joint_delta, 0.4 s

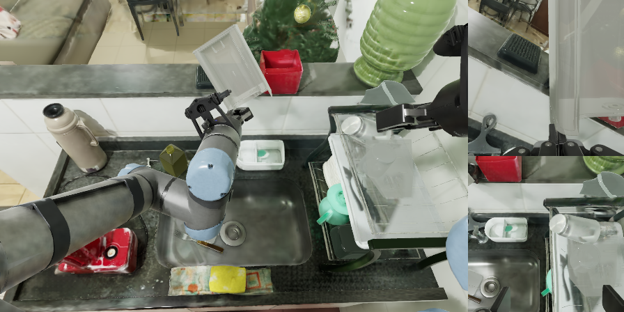R joints -73 -53 -112 -77 81 15, 373 -339 547, 49 -2 -87, -1 -100 2, 88. L joints -112 -103 -125 20 102 -41, 559 -42 381, 88 -14 -46, 13 -85 50, 4. Camera 83 -30 901, 55 -2 -84, -3 -100 1

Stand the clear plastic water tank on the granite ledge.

L637346573719473697496
